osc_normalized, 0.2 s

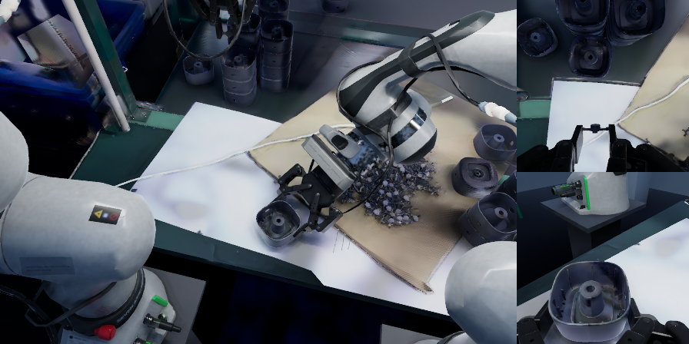R 231 33 25, -63 59 -50, 69 73 0, 79. L 506 216 254, 0 -5 -100, -1 -100 5, 32. Camera -121 -2 725, 54 13 -83, 23 -97 0

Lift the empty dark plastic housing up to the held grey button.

[0.002, -0.002, 0.074, 0.000, 0.000, 0.000, 0.14, -0.013, -0.004, -0.002, -0.007, 0.062, 0.000, 1.00]
